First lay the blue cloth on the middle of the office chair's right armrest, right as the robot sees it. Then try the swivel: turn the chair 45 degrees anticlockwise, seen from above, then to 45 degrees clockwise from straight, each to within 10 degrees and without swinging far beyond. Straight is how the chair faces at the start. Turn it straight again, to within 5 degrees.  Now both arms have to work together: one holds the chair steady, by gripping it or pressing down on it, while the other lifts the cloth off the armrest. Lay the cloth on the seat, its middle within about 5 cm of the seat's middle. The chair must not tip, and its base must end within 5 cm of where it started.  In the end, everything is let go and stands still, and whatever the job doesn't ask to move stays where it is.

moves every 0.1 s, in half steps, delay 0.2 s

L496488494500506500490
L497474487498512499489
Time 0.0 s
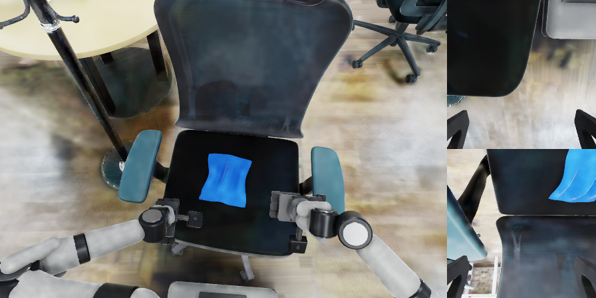C562 R553709320503584554400499507089e612682233 L463755313498600500495500400090e406667263

L493452474496522500472
L489438468496528500479
L476434468496532500465e504420421
L468436470496534500476e509424415
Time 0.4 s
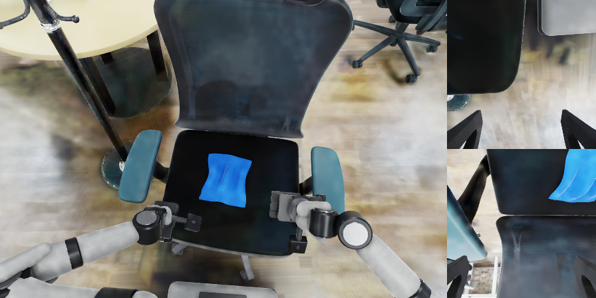C562 R553709320503584554400499507089e612682233 L463749309499600498484498401061e406661257

L445444490500526500476
L429458507504522500490
L426476501501516503495
L428480509504516502493
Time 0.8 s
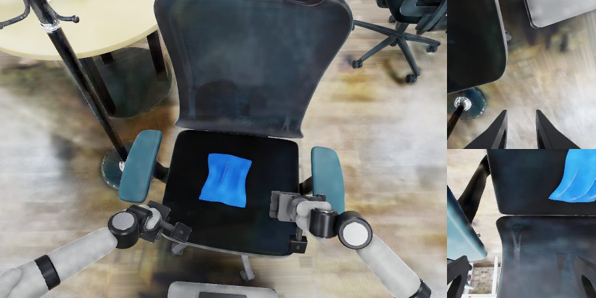C562 R553709320503584554400499507089e612682233 L456737305501600496461497408021e407648242

L427486512504518502493
L422490517504514502500
L453494510504508502500
L464494509504508502500
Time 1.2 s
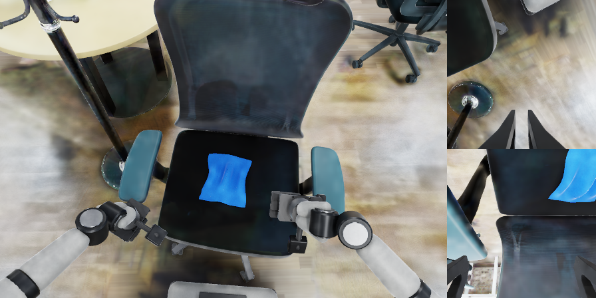C562 R553709320503584554400499507089e612682233 L442734306500600497450498413011e407645232

L465496507503512499500
L453496512502508501500
L462496508502506501500
L475496505502508501500
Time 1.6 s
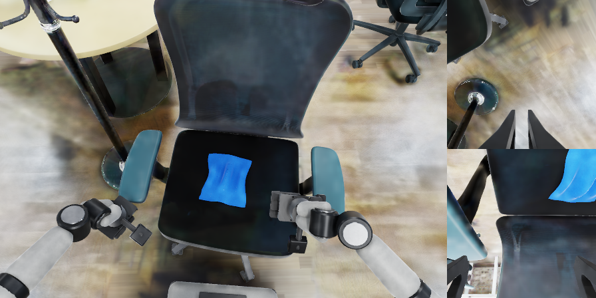C562 R553709320503584554400499507089e612682233 L434733307500600499444499417011e408644230

L482498504
L483498507502502501490
L484498505502504501490
L484498505
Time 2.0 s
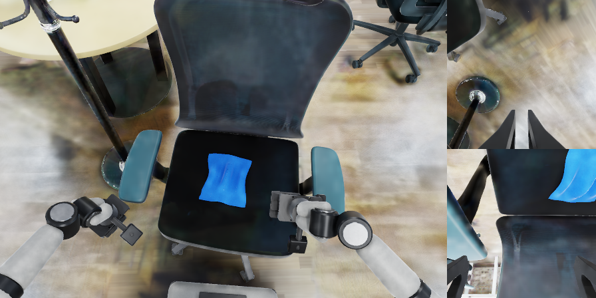C562 R553709320503584554400499507089e612682233 L430733308500600499441500419005e408644230

L487498504502504501500
L485498504
L484496505
L487498504502502501500
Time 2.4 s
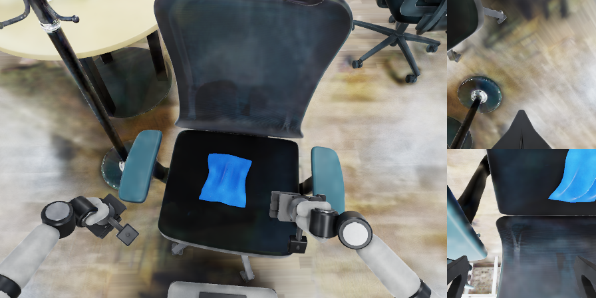C562 R553709320503584554400499507089e612682233 L427732308500600500439500420000e408644230

L492498503
L495500502
L496500503
L496500503
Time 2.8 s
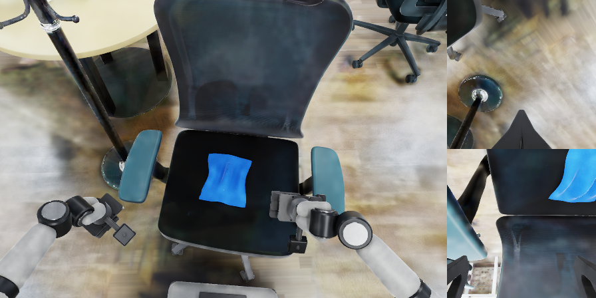C562 R553709320503584554400499507089e612682233 L426732309500600500439501421000e408644230

L496498503
hold
hold
hold
hold
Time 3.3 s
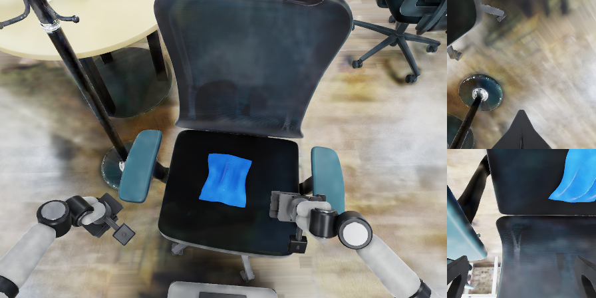C562 R553709320503584554400499507089e612682233 L426732309500600501439501421000e408644230

R502500501e500500500
R506498505501502503500e500500500
R512494508500506504500e501502498
R517488515502508505500e501502498
R525486521503510508500e502502496
R530484524504514511500e503504495
R538478528504516515500e503506495
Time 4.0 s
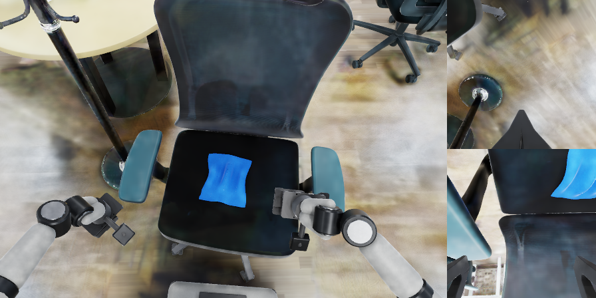C562 R556709322503584553401497510089e612683233 L425732309500600501439501421000e408644230

R540472531505518516500e504506496
R546476534504518518500e504508497
R546474534505518521500e504510497
R551474537505520521500e504512500
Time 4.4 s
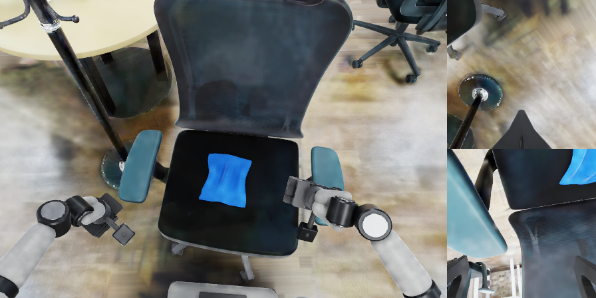C562 R563706327500584554403487521089e613684232 L425732309500600501439501421000e408644230

R551476537504520522500e504514502
R550472539507520526500e503516504
R547468539509520527500e502518505
R546476539506520528500e500518509
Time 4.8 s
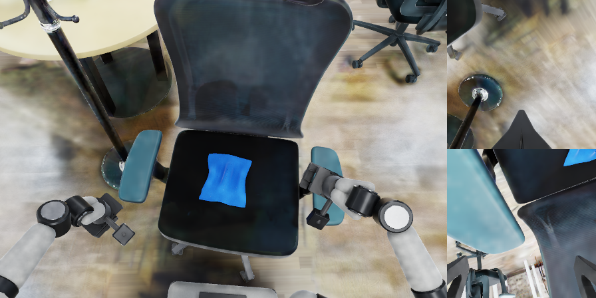C562 R573703334495584554410473534089e613686233 L425732309500600501439501421000e408644230

R540484540505518530500e500520513
R533484541505516530500e498520517
R523490543504514531500e498522521
R513492545504512533500e495520527
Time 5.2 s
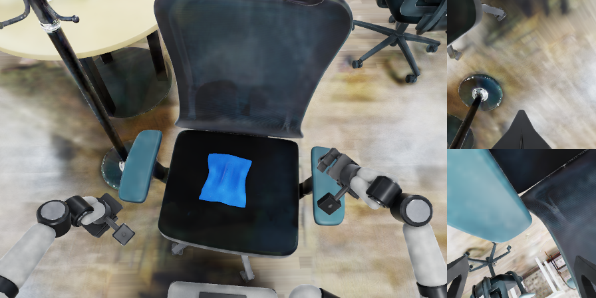C562 R581701341486581557422455545089e613690235 L425732309500600501439501421000e408644230

R502496546502510532500e493520532
R487500547501506530500e492518538
R472504551499502529500e489514544
R457506550497500528500e487512547
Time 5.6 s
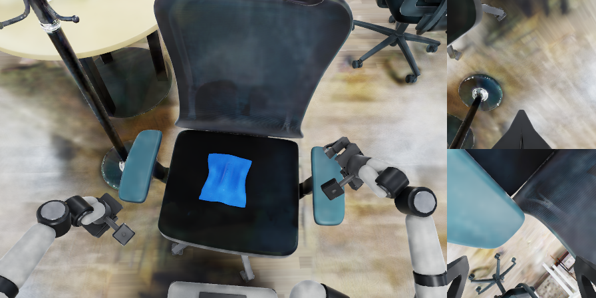C562 R583703349473577557438441551089e613694240 L425732309500600501439501421000e408644230

R442504549496498525500e484508550
R425504547496494521500e480504553
R411508545496490518500e478498556
R396508537495488515500e475494559
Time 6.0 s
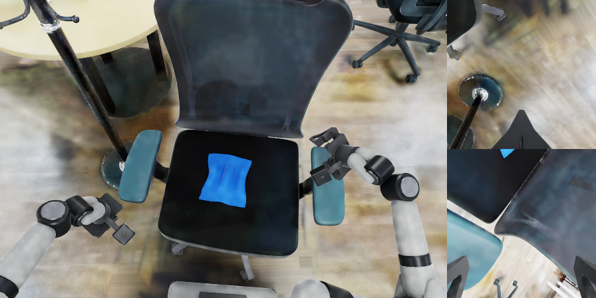C562 R573708358458574552449433554089e610696249 L425732309500600501439501421000e408644230

R388508531494486513500e472490560
R378510524494482508500e468484560
R374514515492480503500e466478559
R371514503493480496500e462472557
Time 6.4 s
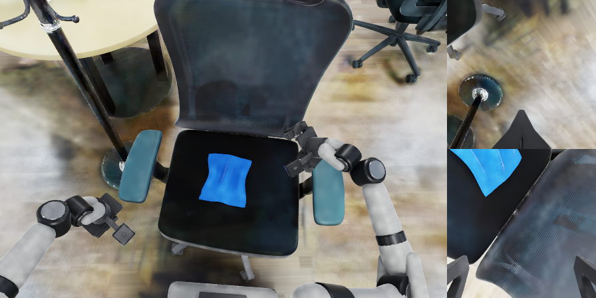C562 R551714364446573542450433554089e604695261 L425732309500600501439501421000e408644230

R373516494495480493500e462468553
R377522486496478489500e460466549
R388528478496478485500e459462546
R398532471497478483500e458460544
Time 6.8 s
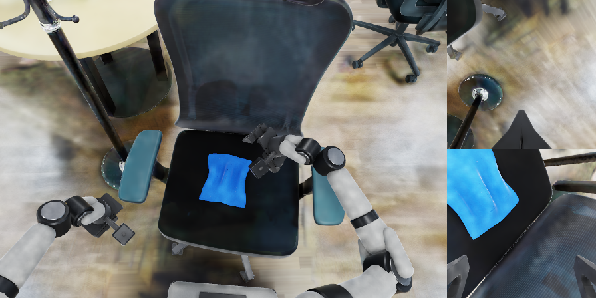C562 R525720362444578527439439551089e597690272 L425732309500600501439501421000e408644230

R412536469499480479500e456458538
R426540465501480476500e456456534
R440542463502480474500e456456529
R456542467503482472500e456456525
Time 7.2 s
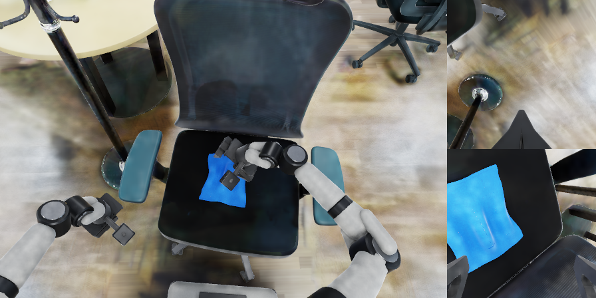C562 R506730354452587515424451542089e589682280 L425732309500600501439501421000e408644230

R470544471505484471500e458458521
R481542475507484472500e460458518
R493540479507486472500e462460514
R504536484507488472500e463462511
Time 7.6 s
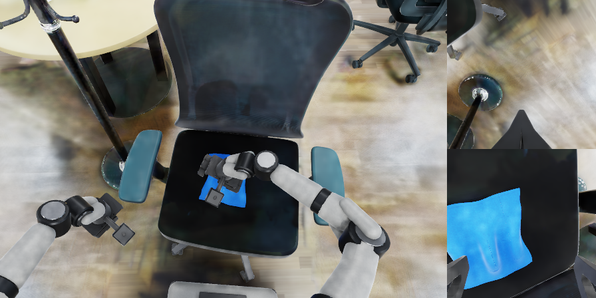C562 R499742346470595510410468531089e581674284 L425732309500600501439501421000e408644230

R510532489508488475500e467466508
R514528494509490478500e470470505
R519522498509492478500e473472504
R520518501507492481500e476476504
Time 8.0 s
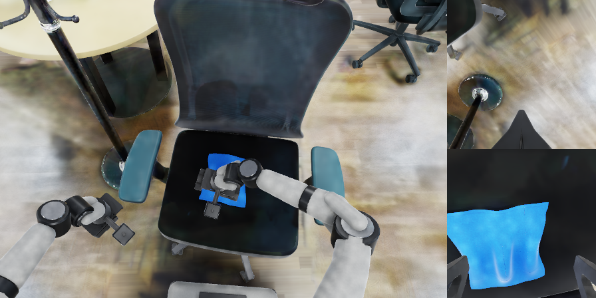C562 R500750341488599511403485522089e574667286 L425732309500600501439501421000e408644230

R517514502508492484500e479480501
R516510504506494487500e484484501
R510506503504496491500e488488501
R504502504504498496500e493492501
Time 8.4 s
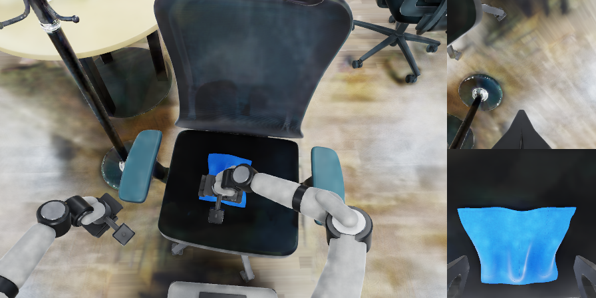C562 R505755340500599514401498516089e570663287 L425732309500600501439501421000e408644230

Re497496501
hold
hold
hold
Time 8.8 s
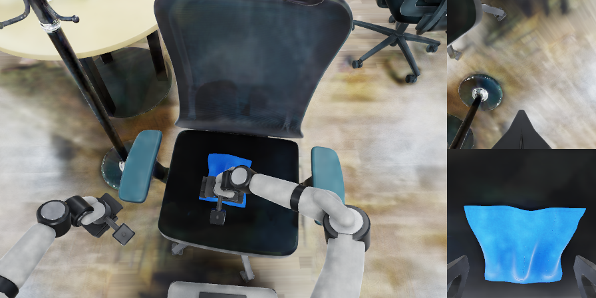C562 R506755340503599516401501515089e568662287 L425732309500600501439501421000e408644230

hold
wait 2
R501514507
R500528513
R501550521
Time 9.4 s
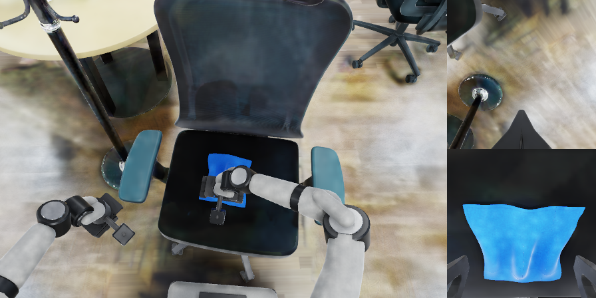C562 R506755341503598517401501515089e568662287 L425732309500600501439501421000e408644230

R500566522497502501500
R497548510
R493542505
R495540511
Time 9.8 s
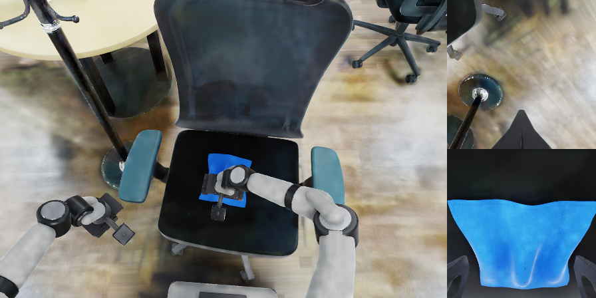C562 R507765346504598518402501517089e565668290 L425732309500600501439501421000e408644230

R498538508
R495530502
R494526504
R495526502
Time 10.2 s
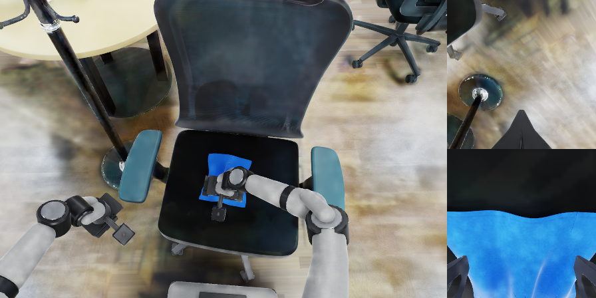C562 R507772348504598518401501517089e563674291 L425732309500600501439501421000e408644230

R496520500
R494510499
R496510500
R497512501
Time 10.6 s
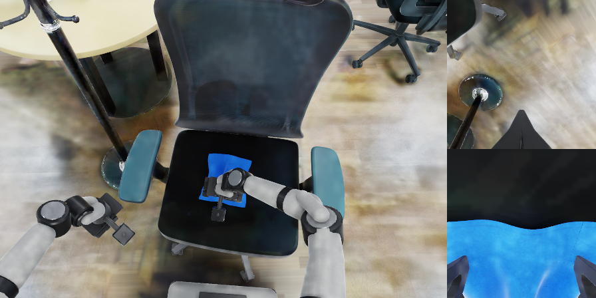C562 R507777349504598518401501517089e561677292 L425732309500600501439501421000e408644230

R497514501
R497516501
R498514499
R500510496
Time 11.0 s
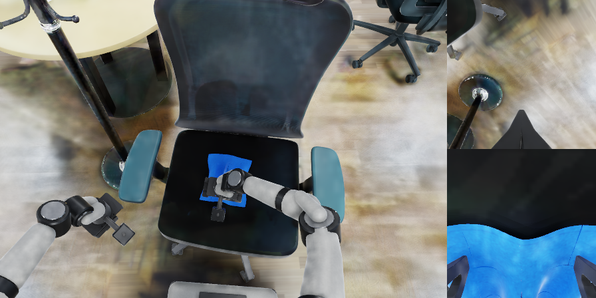C562 R507779350504598518401501517089e560679292 L425732309500600501439501421000e408644230

R500508496
R500506496
R500506496
R500506496
R500506496
R500506496
R500506496
R500510496
R500512496
R500512496497500501495
R500512496497500501495
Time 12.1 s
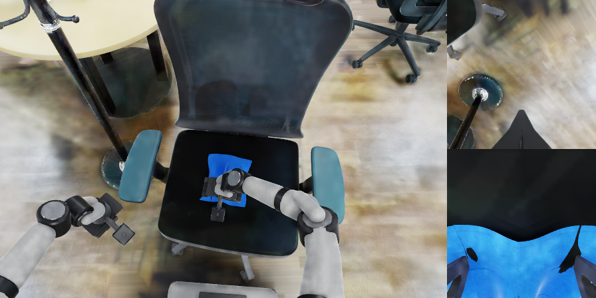C562 R506779350504598518401501516089e559679292 L425732309500600501439501421000e408644230

R498510495497500501490
R496510494497500501490
R495510493497500501490
R493510492498500504490
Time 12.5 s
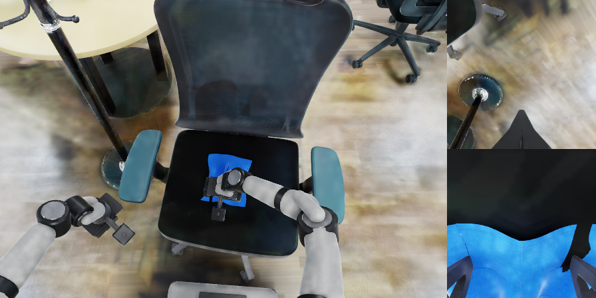C562 R507779351504598517401501516080e559679293 L425732309500600501439501421000e408644230

R491510491498500504490
R491510491496500503490
R488510492496500503490
R486510488498500504490
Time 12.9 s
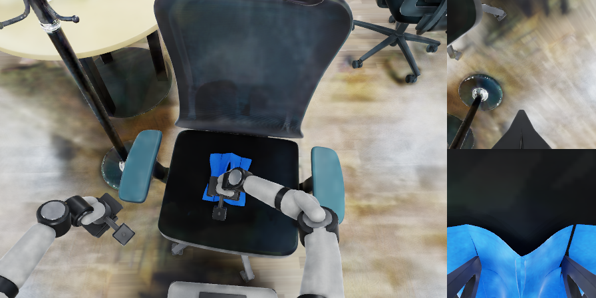C562 R508779351505598518401502517066e559679292 L425732309500600501439501421000e408644230

R484510487497498505490
R483510489497498505490
R484510487496498504490
R484510487496500504490
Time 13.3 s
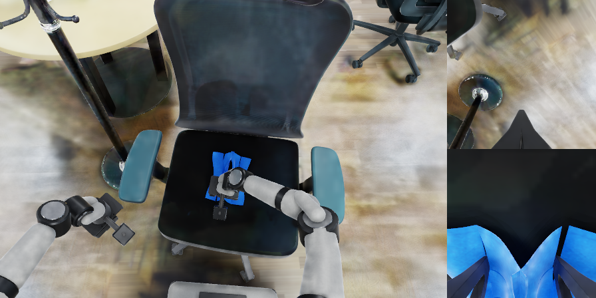C562 R509779352506598518402503517053e559679292 L425732309500600501439501421000e408644230

R480510486497498505490
R480510486497498505490
R479510485496498504490
R479510483496498504490
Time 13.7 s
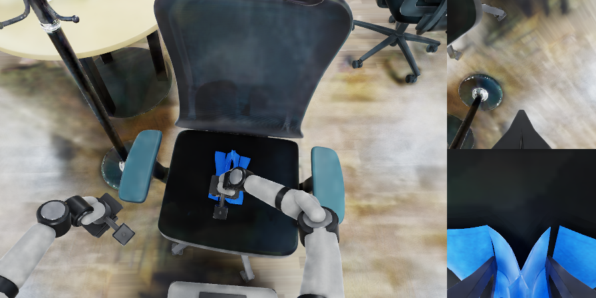C562 R509779352506598518402503517039e559679292 L425732309500600501439501421000e408644230

R481510484496498504490
R483510485496498504490
R483510485496498504490
R483510485496498504490
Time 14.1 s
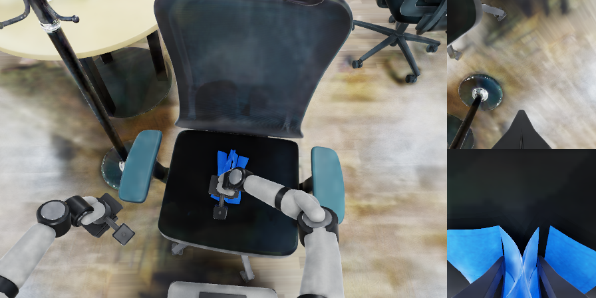C562 R509779352506598519402503517025e559679293 L425732309500600501439501421000e408644230

R485510486496498504491
R485510486496500504492
R487510487496500503494
R487510485496500503495
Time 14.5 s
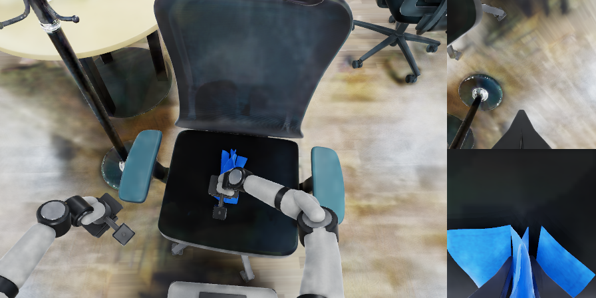C562 R508779352505598519401502517012e559680293 L425732309500600501439501421000e408644230

R490510484496498503495
R490510484495498502495
R492510485495498502495
R493510487496500503495
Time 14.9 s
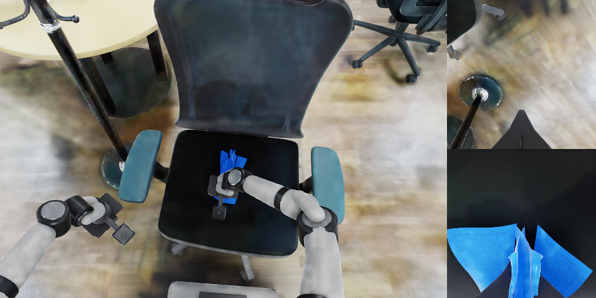C562 R508779352505598519401502517006e559680293 L425732309500600501439501421000e408644230

R493508487496500503505
R493508487
R494510486
R494510486
R494510486
R494510486
R494510486
R494508486
R494510486
R496496482495506502500
R496482478495512502500
R504456470496522500500
R518436478499532497500
R530422481502538496500
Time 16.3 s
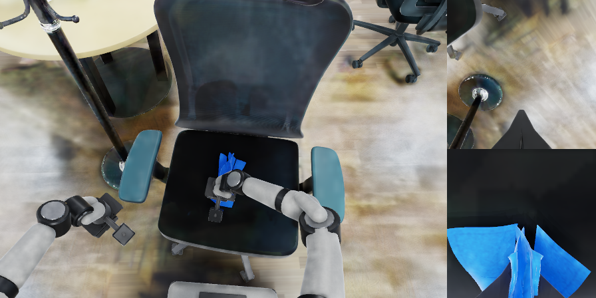C562 R505778348503599516402499522006e561678292 L425732309500600501439501421000e408644230

R530422475502538496500
R528432467499538497500
R529440465499540497500
R527452460499540497500
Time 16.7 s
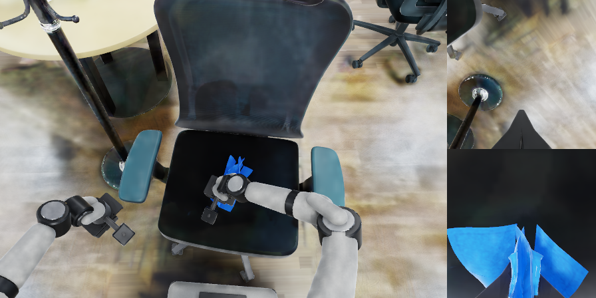C562 R507763341507599515411499546006e568669288 L425732309500600501439501421000e408644230

R526460457499538497500
R525464454498538499500
R527466451496540498500
R526468448496540498500
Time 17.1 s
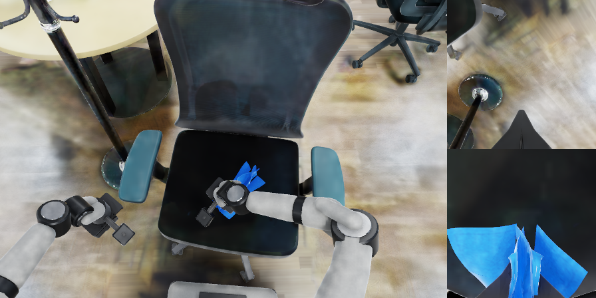C562 R510754333510599513427499568006e573662285 L425732309500600501439501421000e408644230

R524468447498538499500
R522468448498538499500
R521468450498538499500
R519466454500538500500
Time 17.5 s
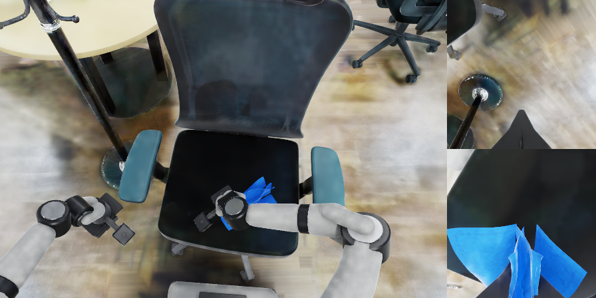C562 R514749322513599508449500586006e576658282 L425732309500600501439501421000e408644230

R516462459502538501500
R520466461502538501500
R522468460502538501500
R527472460499540502500
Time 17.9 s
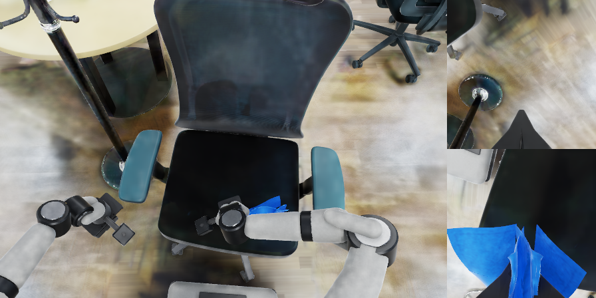C562 R518742312516599504474501596006e578657280 L425732309500600501439501421000e408644230

R528472462499538502500
R538470461499534502500
R545466460499530502500
R557460471503520499500
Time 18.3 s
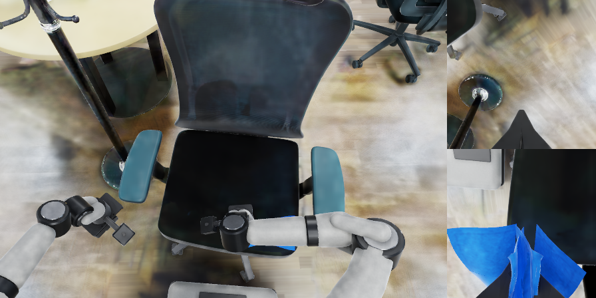C562 R523737303515599499500501600006e582659278 L425732309500600501439501421000e408644230

R563458482504508500500
R564462476e520396389
R545472487e502418416
R544466497
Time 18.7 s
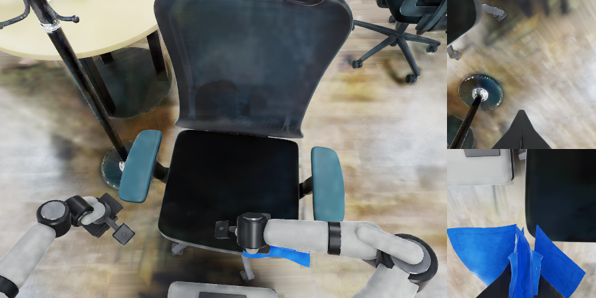C562 R533731295515599497510501600006e588649267 L425732309500600501439501421000e408644230

R552468495
R571466488
R543474495e497464418
R545476500e491472424
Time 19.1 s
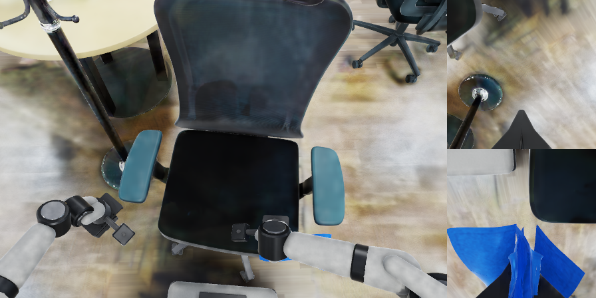C562 R544726293515599497511501599006e590637249 L425732309500600501439501421000e408644230

R556470508
R572462512
R546474507
R531484527
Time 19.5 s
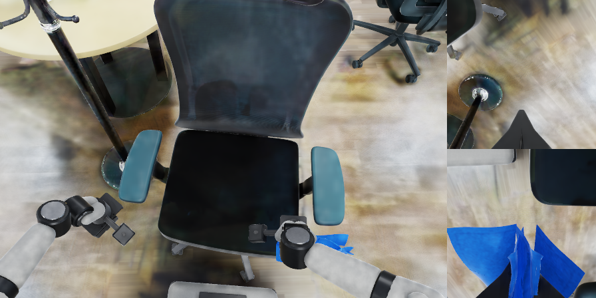C562 R555722292515599497510501599006e590632234 L425732309500600501439501421000e408644230

R531488549
R542488564e492492525
R521490538e491492518
R506498537
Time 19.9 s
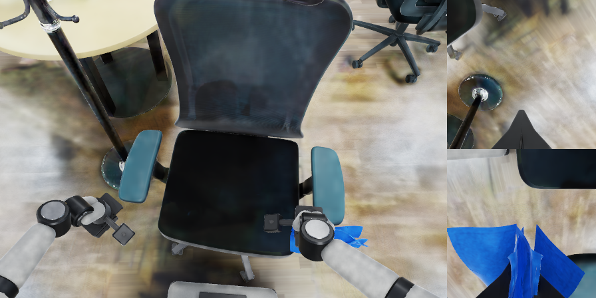C562 R563719299515599499512500599006e591633230 L425732309500600501439501421000e408644230

R501504552
R504504572
R500502545
R499504542
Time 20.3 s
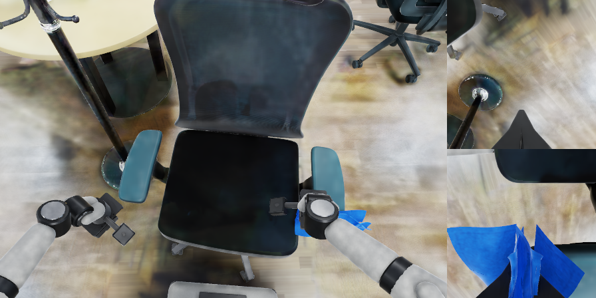C562 R567719310515599499512499599006e589632237 L425732309500600501439501421000e408644230

R502502559
R505502574
R500504545
R499504538
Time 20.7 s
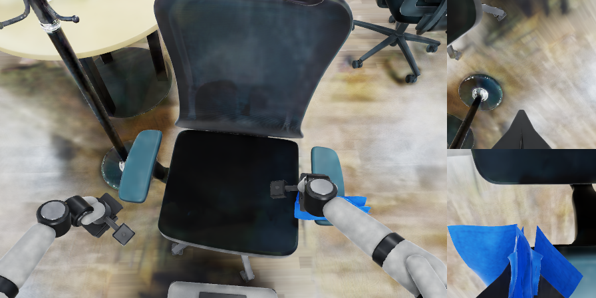C562 R568720322515599499512499599006e588633246 L425732309500600501439501421000e408644230

R500500540
R501498543
R498502530
R497500528
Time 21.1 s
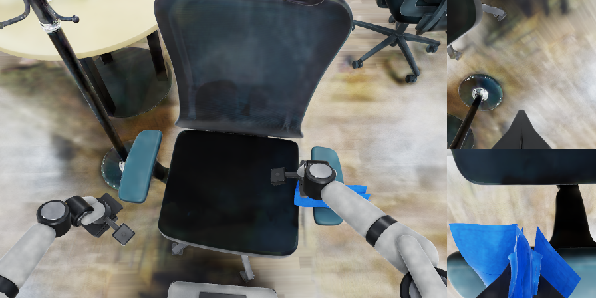C562 R569720331515599499512499599006e586635254 L425732309500600501439501421000e408644230

R497500519
R497500514
R498502513
R499502515
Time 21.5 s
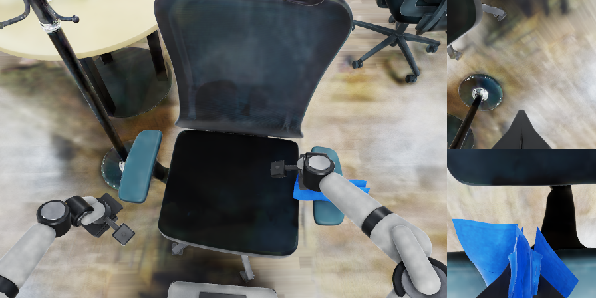C562 R569721335515599499512499599006e585637258 L425732309500600501439501421000e408644230

R497504514
R499504515
R498504513
R497504505
